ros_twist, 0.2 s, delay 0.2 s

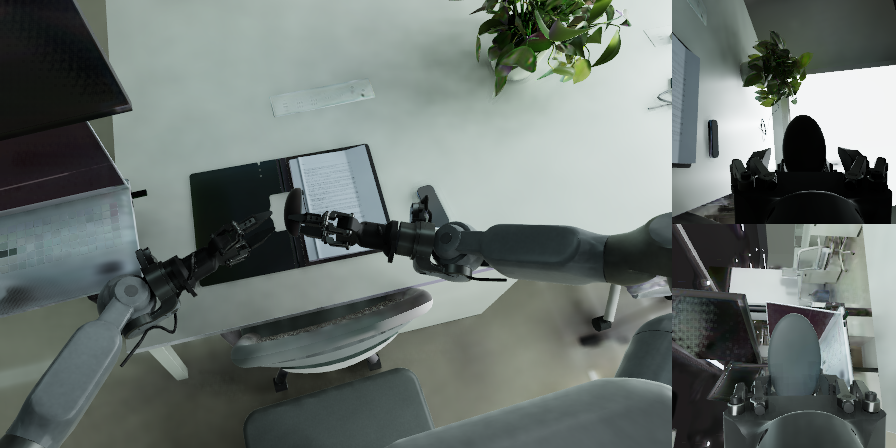R 507 -5 293, 43 90 1, 7 -2 -100, 54. L 521 41 295, 33 -94 -1, -7 -3 100, 77. Camera 121 23 1092, 41 -11 -90, -27 -96 0

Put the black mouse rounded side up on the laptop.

right_twist: {linear: {x: 0.000, y: -0.001, z: -0.001}, angular: {x: 0.00, y: 0.00, z: 0.00}}
right_gripper: {position: 0.014}
left_twist: {linear: {x: 0.001, y: 0.000, z: 0.002}, angular: {x: 0.00, y: 0.00, z: 0.00}}
left_gripper: {position: 0.078}
